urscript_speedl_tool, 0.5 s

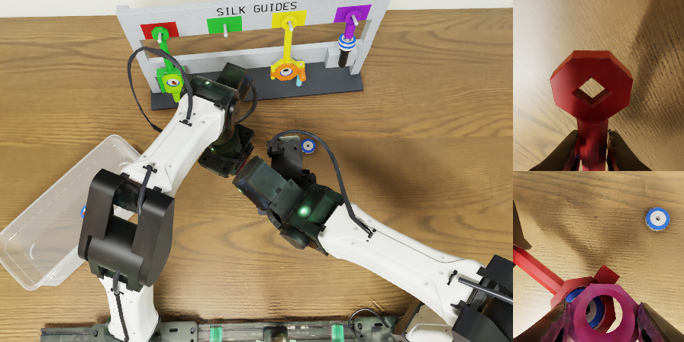R 50 774 242, -3 83 56, 100 -1 8, 42. L -37 820 285, 17 98 -11, 51 1 86, 14. Camera 904, 0 95 32, 100 0 0

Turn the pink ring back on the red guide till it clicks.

speedl(in_tool([0.000, -0.001, 0.000, 0.00, 0.00, 0.00]), a=5) # right
rq_move(255) # right
speedl(in_tool([0.000, 0.000, 0.000, 0.00, 0.00, 0.00]), a=5) # left
rq_move(255) # left
